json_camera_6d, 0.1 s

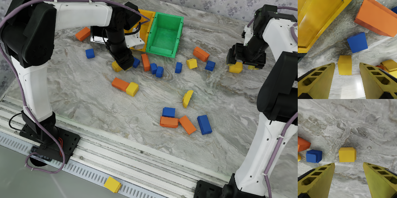R 347 -129 786, 4 29 96, 98 18 -9, 64. L -108 -148 816, 0 42 91, 59 73 -34, 53. Camera 704, 0 -44 -90
{"right": {"position": [0.347, -0.129, 0.786], "rotation": [0.203, -0.938, 0.281, 0.978, 0.184, -0.094], "gripper": 0.064}, "left": {"position": [-0.108, -0.148, 0.816], "rotation": [0.809, -0.534, 0.246, 0.588, 0.735, -0.339], "gripper": 0.053}}

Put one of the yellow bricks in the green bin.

{"right": {"position": [0.349, -0.140, 0.801], "rotation": [0.184, -0.953, 0.241, 0.982, 0.167, -0.089], "gripper": 0.064}, "left": {"position": [-0.108, -0.148, 0.816], "rotation": [0.809, -0.534, 0.245, 0.588, 0.735, -0.339], "gripper": 0.054}}
